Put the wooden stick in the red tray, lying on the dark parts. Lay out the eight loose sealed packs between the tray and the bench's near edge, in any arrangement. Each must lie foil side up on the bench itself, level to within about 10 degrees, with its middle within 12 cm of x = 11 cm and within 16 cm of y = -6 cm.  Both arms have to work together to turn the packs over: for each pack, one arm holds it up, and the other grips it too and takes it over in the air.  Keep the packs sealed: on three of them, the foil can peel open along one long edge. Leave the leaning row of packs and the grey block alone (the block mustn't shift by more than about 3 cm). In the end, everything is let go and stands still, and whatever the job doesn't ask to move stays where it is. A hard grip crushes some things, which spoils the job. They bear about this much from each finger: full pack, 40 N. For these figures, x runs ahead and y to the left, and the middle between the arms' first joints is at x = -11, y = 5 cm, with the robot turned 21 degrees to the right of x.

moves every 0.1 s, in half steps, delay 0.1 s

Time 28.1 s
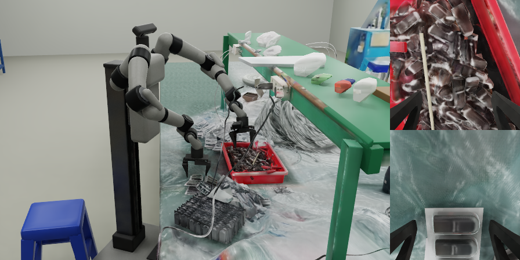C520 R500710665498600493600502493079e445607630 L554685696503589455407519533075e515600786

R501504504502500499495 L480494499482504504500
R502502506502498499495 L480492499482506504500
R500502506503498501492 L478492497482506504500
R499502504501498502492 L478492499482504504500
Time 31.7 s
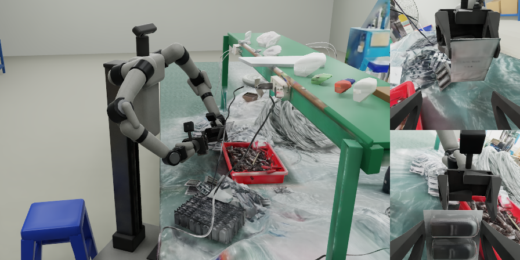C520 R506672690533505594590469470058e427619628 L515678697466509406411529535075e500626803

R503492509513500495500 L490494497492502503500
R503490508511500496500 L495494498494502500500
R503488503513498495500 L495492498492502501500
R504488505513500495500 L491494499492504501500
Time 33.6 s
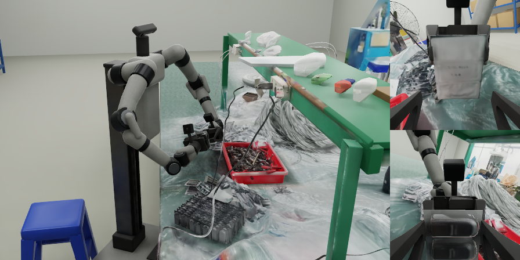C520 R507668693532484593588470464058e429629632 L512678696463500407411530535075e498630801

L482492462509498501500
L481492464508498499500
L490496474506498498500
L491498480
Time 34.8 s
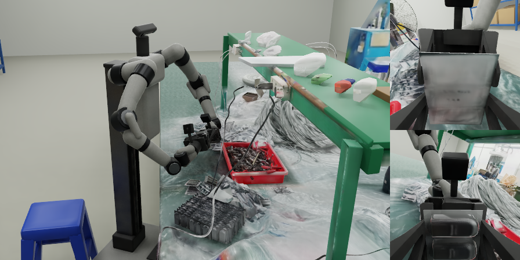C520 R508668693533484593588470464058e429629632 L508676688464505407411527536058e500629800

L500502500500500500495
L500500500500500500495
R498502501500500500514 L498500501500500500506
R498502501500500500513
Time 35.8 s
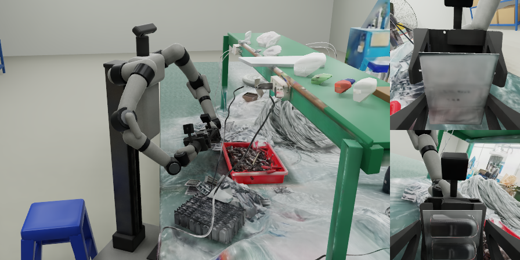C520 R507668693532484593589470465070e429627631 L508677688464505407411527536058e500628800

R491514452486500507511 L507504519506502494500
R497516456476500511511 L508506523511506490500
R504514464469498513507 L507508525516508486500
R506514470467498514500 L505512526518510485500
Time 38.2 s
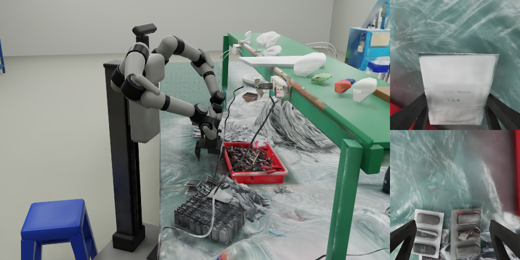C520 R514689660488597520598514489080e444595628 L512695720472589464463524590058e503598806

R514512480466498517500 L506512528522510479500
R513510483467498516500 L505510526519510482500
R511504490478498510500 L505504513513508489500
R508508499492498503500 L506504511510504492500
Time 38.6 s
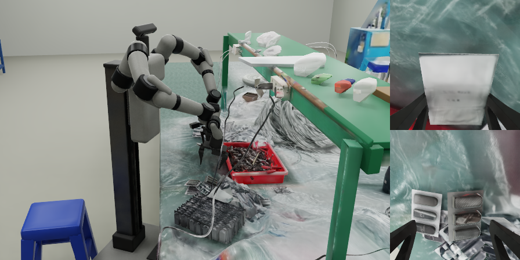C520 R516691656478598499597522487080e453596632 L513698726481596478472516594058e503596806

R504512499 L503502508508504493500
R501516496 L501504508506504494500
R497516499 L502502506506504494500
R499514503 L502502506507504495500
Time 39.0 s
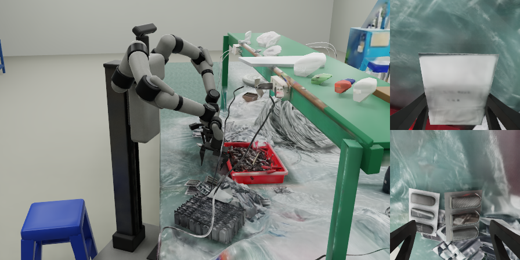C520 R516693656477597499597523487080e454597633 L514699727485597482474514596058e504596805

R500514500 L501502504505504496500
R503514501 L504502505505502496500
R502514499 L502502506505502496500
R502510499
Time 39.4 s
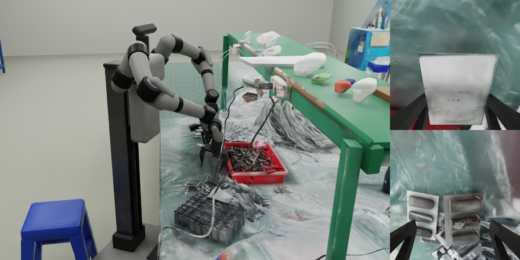C520 R516695656477597499596523486080e455599633 L514700728487598485476512596058e504596805

R500506500
hold
hold
hold
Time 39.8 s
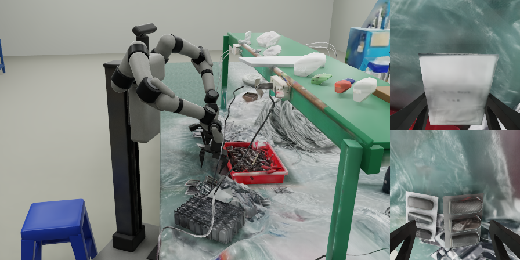C520 R516696655477597499596523486080e455599633 L514699728487598486477511597058e504595805

hold
hold
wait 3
R501520497500500500495 L501514502508504493500
R502540495500500500495 L501530504516508486500
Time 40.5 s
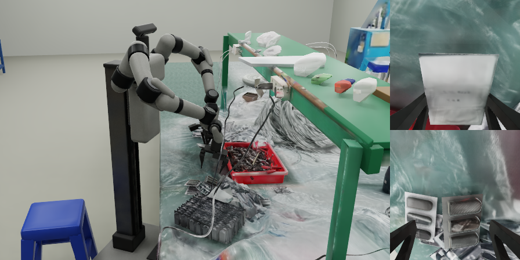C520 R516697655478597498597522486079e455600633 L515700729490599488478509597058e505596804

R499548498500498500494 L496536499519510482500
R501544502 L497532497517510483500
R503532503 L500526500509506490500
R501524504 L500520500
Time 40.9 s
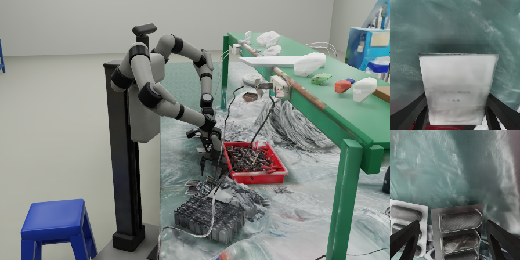C520 R515706654477597497597522486073e457605634 L514706728500600499486501599058e507599800

R503514503 L501516504
R505508502 L499514503
R504506501 L496512499
R504506501 L497512499
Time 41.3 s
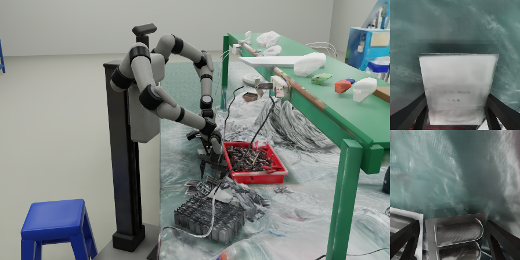C520 R515708654477597497597522487072e457607635 L515707728501600500485500599058e507600799

R503506501502500499495 L498510501501500502514
R503506501501500497495 L498508501501500502512
R501504502502498499492 L496504501499500503508
R499504503500498500492 L497504503
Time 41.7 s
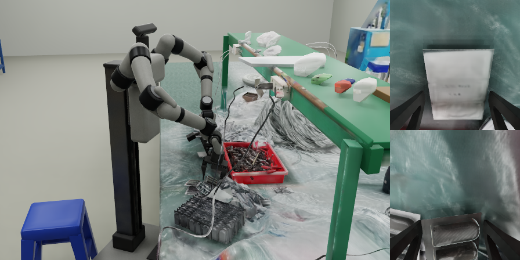C520 R516709654478598498597521487064e457607635 L515708728501600500485500599069e508601798

R497504503501500502492 L497504503
R499500503500500500492 L496504501
R499500503500500500492 L496504501
R498500501500500500495
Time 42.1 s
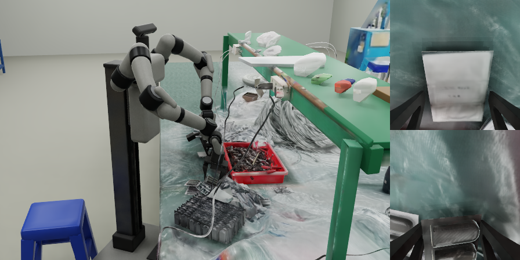C520 R517709654478598498597521487057e457607635 L515708728500600500486500599069e507601798

R498500501501500502495
R498484501500500500506 L500490500
R501466502 L500478500
R501456504507500495500 L500474494493496505500
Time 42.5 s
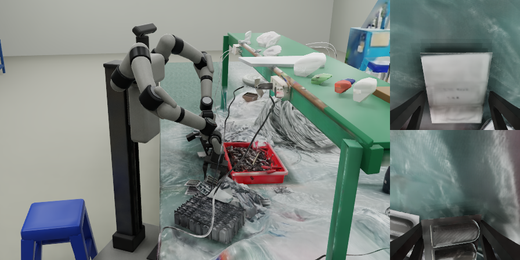C520 R516707656479598499597521489057e456606634 L514708729499600500485500599069e507601799

R502454495508504493500 L501472485486492509500
R497464499517504489500 L504476482481490513507
R500466511524502485500 L503476480480490516507
R499470515529504481500 L500480477479488518500
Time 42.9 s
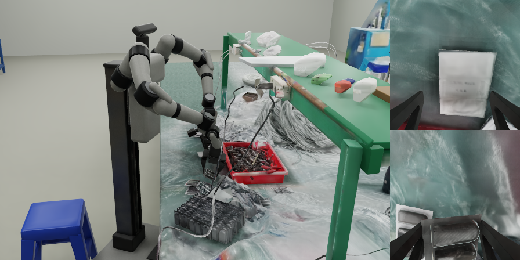C520 R516700658485598511598516489057e451602631 L514702725491599488480510597075e506599802

R491478516532506482500 L497482475476486521500
R489478517532506482500 L496486476474484522500
R491476516531504480500 L498486477474484522500
R492474518531504480500 L497484475474486522500
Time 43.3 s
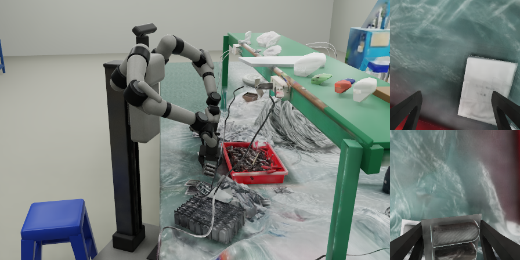C520 R515695663498594533599506489057e442600627 L513699719478592468468524592075e505600804

R492476518531504480500 L497484475474486522500
R493476517533504480500 L497484474474486522500
R494476519534504481500 L497486474474484522500
R492476518532506482500 L497486474474484522500
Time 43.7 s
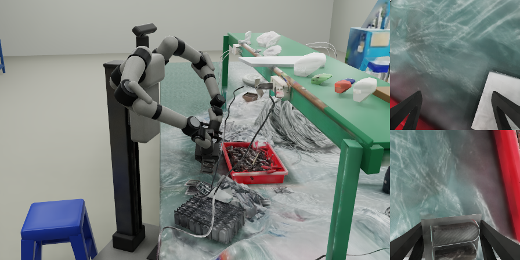C520 R514691668511583555599495487057e434600625 L513695713469580449455535582075e504603805

R493476517531506480500 L497484474474486522500
R493474517531504480500 L499484473474486522500
R494474519533504480500 L498482471474486522500
R495476515534506481500 L495484470475486524500
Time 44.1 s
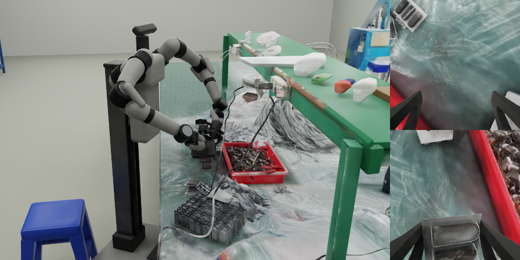C520 R512685674523565572597485482057e430602625 L513692708464564432441540570075e503608805

R492480513532506482500 L495482468472486523500
R495478517532506482500 L497482467472486523500
R496474518532506482500 L495482468472486523500
R495474517531504480500 L495482468472486523500
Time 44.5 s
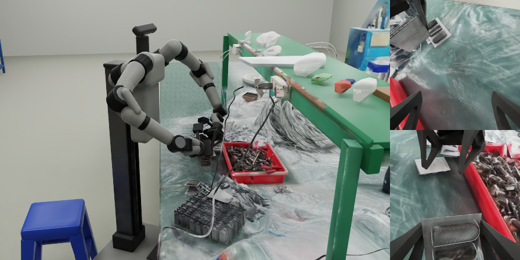C520 R511681678533543584594478475057e427607625 L513688703463544418428542555075e502615804

R494474519533504480500 L495482468472488523500
R497476520533506480500 L497482467472488523500
R496476525536504481500 L497480467472486523500
R497474522536504481500 L497480467472486523500
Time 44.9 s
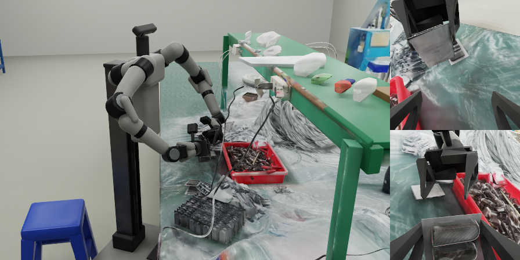C520 R509676682540518590590472466057e426615626 L512684697466521408417539540075e501624802

R497474522533504480500 L497480467472486523500
R494474524533504480500 L499480467472486523500
R496474523534504481500 L497480467472486523500
R498484513519502489500 L497488480484492514500
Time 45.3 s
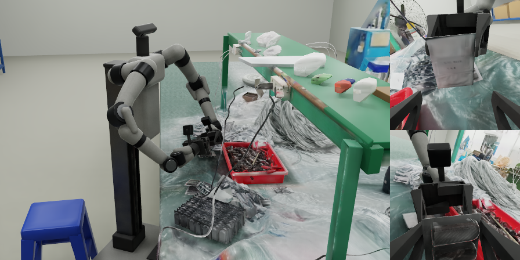C520 R508671686543491590585470456057e426623629 L512680691474498404408532525075e498632799

R502494506507500495500 L497496491494498506500
R503494497 L501496497
R502494495
R503494497
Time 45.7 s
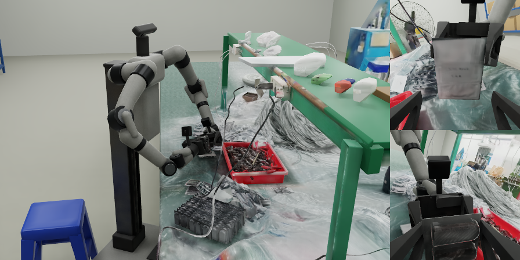C520 R508671687544487589584471455057e426627630 L512680690475495403407529522075e497635798

R503494497
R503496497
R503496497
hold
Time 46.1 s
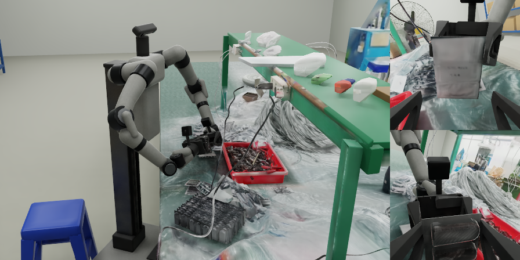C520 R508670687543487589584470455057e426627630 L511680690475495403407529522075e497635798

hold
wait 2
L494496483502500499500
L490492465504502501500
L489488457
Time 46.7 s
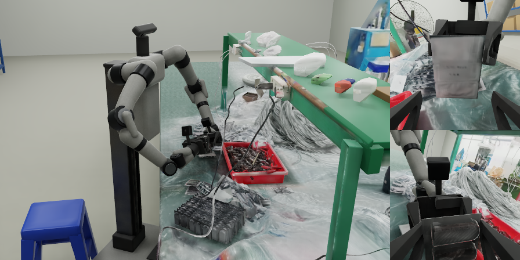C520 R508670687543487589584470455057e426627630 L511680688475496403407528523075e497635797

L488490460503502501500
L488498472
L490500478
L496500489502500499495
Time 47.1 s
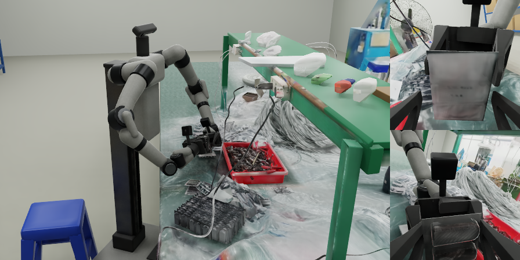C520 R508670687543487589584470455057e426627630 L510678682474497403407527524075e498635795

L498500494502500499495
L499502498502500499492
L500502500500500500492
L498504501500500500492
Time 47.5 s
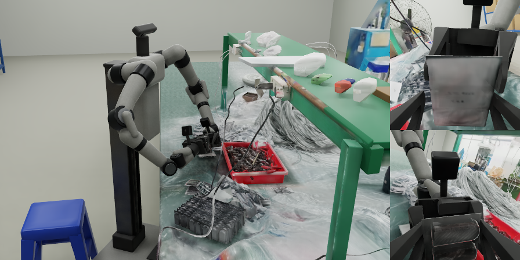C520 R508670687543487589584470455057e426627630 L510678681474497403407528524066e498635795

L497502499500500500492
R496502501 L497502499500500500492
L500502500500500500492
L500500500500500500492
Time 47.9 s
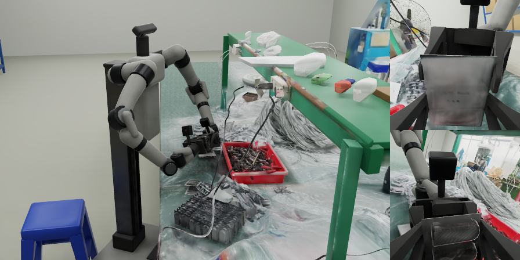C520 R509669686544487589584469455057e426626630 L509678681474497404407527525058e498635795

L500500500500500500495
L500500500500500500495
R500500500500500500514 L500500500500500500506
R500500500500500500514
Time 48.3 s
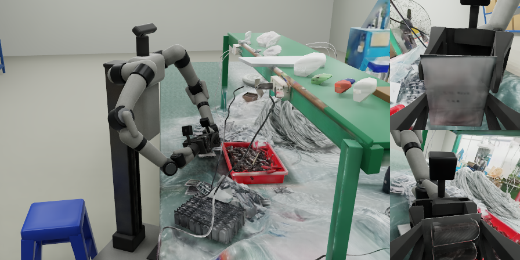C520 R509669686544487589584469455061e426626630 L509678681474497404407527525058e498635795

R500502500500500500509
hold
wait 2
R491504482498500501500 L500502506501500497500
R483508464496500501500 L501502515
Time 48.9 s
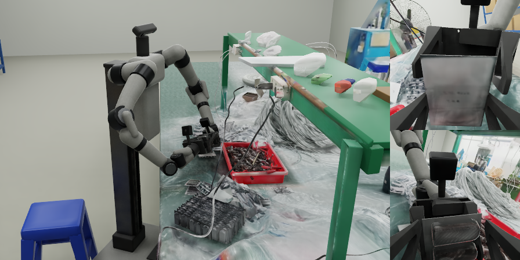C520 R508669686543487589584469455070e426625630 L509678681474497404407528525058e498635795

R483514459486502507511 L497506522508504493500
R485518463477502513511 L496510529513506489500
R493514469471502515507 L491510529518510485500
R497512474469504515500 L492512531520510484500
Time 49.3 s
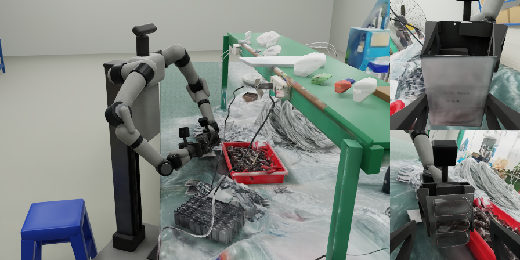C520 R505673679543501590586469459080e424619627 L508680685470506405410531530058e499631798

R496516476467504516500 L489514534521510482500
R496518476466502519500 L487516534523510481500
R497516475464502519500 L487516534523512481500
R498512477464504517500 L489514536522512479500
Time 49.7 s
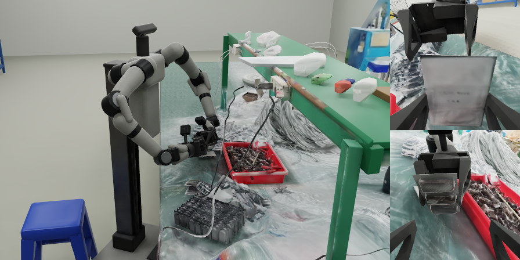C520 R503677676542527587589472465080e422608625 L504683691464523410417537542058e501623802

R498514477463504515500 L488516536524512479500
R497516475464502517500 L484518538527514480500
R499514475464502517500 L484516538527514480500
R497514475464502517500 L488514536524512479500
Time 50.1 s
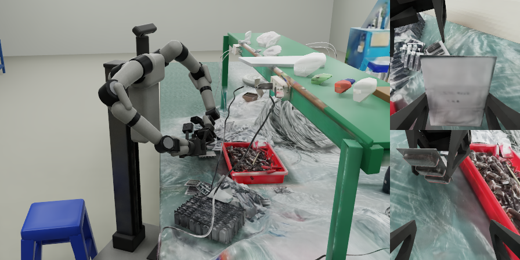C520 R503680671539552576592475470080e421598624 L501686697461543418427540556058e502615805

R496514478463502515500 L488516536524512479500
R496514478464502517500 L486518537525514480500
R496512478464502517500 L486514537525514480500
R496512478464502517500 L488514536524512479500
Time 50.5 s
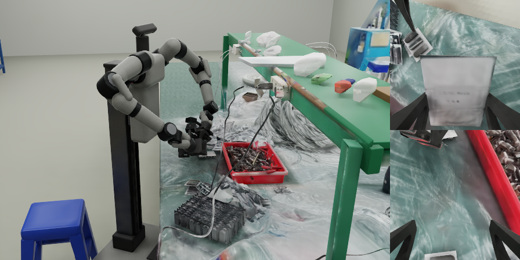C520 R502684667532574560595480475080e420591624 L497689704462561430438539568058e502607807

R494514479464502517500 L486514539524512479500
R497514480464502517500 L486514537524512479500
R498512482466500517500 L488514536527512480500
R500510487466500517500 L488514536525514480500
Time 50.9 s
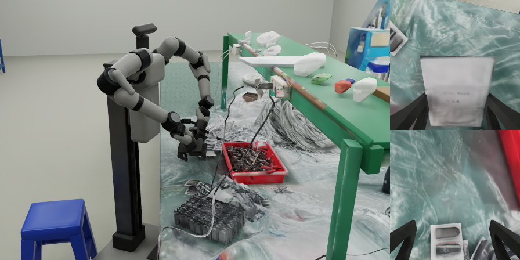C520 R500688662521590538597487478080e421589625 L493692711466576445450534579058e502602808

R499510485466500517500 L489514536524514479500
R500510487467500516500 L488514538524512479500
R502510487465500515500 L485512535525512480500
R502510487466500517500 L487512534525512480500
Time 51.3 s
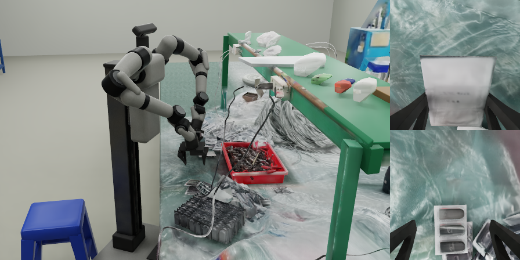C520 R499691657509599514598494479080e426591625 L490695718473588462462527588058e501598807

R503508490467500516500 L489512534522512479500
R505506490471500513500 L488510526519512482500
R503506490479502507500 L492506518515508488500
R504508494490500502500 L496502512511506490500
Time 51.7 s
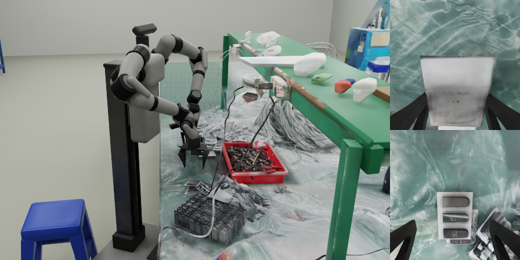C520 R498693656500600497598500480080e433595626 L488698723481595475470519594058e502596806

R504512494 L496502512510506492500
R501516496 L495504510509504495500
R502514499 L498502507506504494500
R501512502 L496502508507504495500e507490489
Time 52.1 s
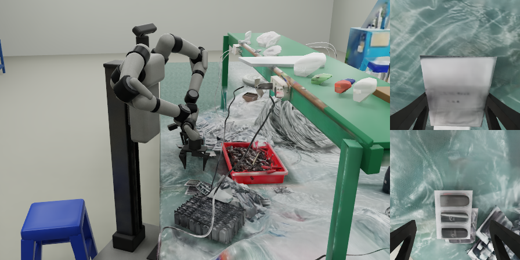C520 R498695655498600494598500480080e435596626 L487699725486597481474515596058e503595805

R502512499 L497502510507502495500e506490487
R504512499 L500500506506502494500
R504512499 L499502509505502496500
R504506499 L498502507
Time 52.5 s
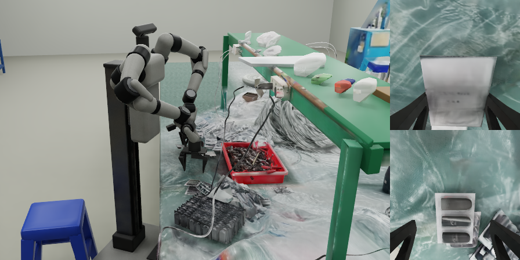C520 R498698655498600493598501479080e435598626 L486699726488598485476512596058e504595803

hold
hold
hold
hold
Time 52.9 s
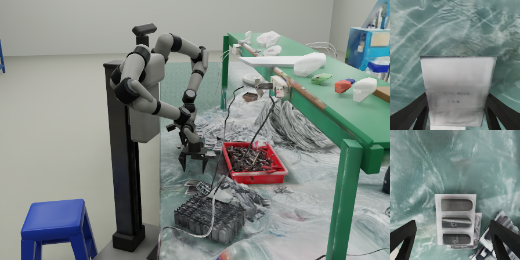C520 R498698655498600493598501479080e436598626 L486699727488598485477512597058e504595803

hold
hold
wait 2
R499520498 L500516500508504493500
R498540494 L501530502516508486500
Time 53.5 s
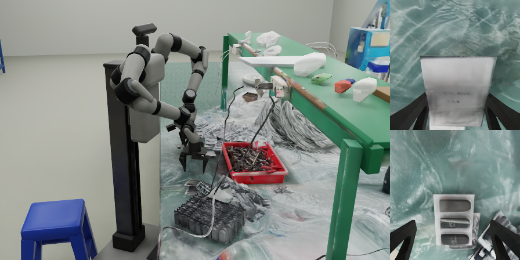C520 R498699655499600493598499479080e436600627 L486700727490599488478510597057e505596801

R496548495 L499534496520512484500
R500542500 L501532496520512484500
R504530501 L496526495509506490500
R503524501 L492520496
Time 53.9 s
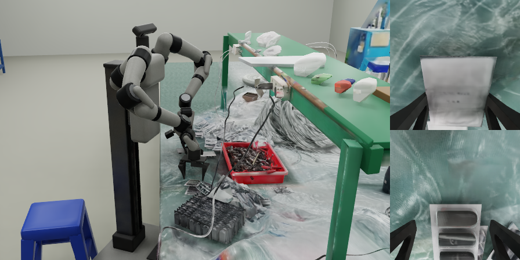C520 R497708654498600493598500479080e437604627 L487706727501600500486500599057e508600794

R503514501 L496516499
R504508501 L502514499
R504506501 L498510494
R502506499 L499508496
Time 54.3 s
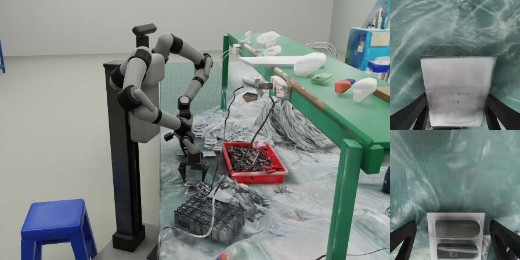C520 R497710653498600493598500479080e438606627 L487708728500600501485499599057e509602793

R501504502500500500495 L499504496498500501514
R503502501500500500495 L501502496498500501512
R503502501500500500495 L501502496498500501507
R501502502500500500492 L499502496
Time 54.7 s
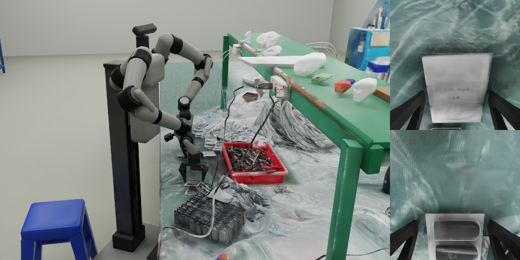C520 R497710653498600493598500479076e438606627 L487709728501600501485499599069e509603793

R501502502500500500495 L497502497
R501502502502500499492 L497502497
R501502502502500499492
R500502500500500500495
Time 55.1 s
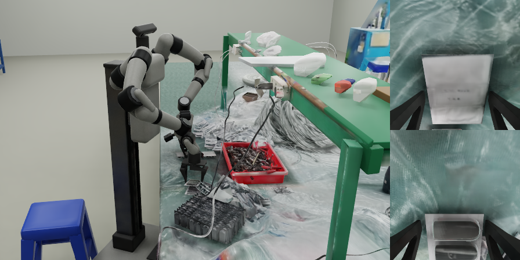C520 R498710654498600493598500479064e438606627 L487709728500600501485499599069e509603793

R500502500500500500492
R500500500500500500492
R498500501500500500492
R498500501500500500492
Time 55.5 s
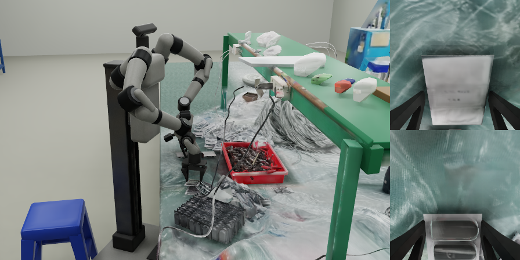C520 R498710654498600493598500479058e438606627 L486709727500600501485500599069e509603793

R498500501500500500495
R498500501500500500495
R497498510500500500506 L500490500
R495496521 L499480498
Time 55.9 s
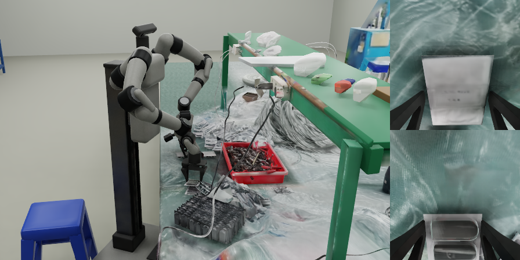C520 R498710654498600493598500479058e438606627 L486709727500600500486500599069e509603793

R496480518 L506474494494496506500
R496464512 L512474491491494510500
R501456502506500498500 L523476487487490511507
R501456496509500497500 L518478485486490514507
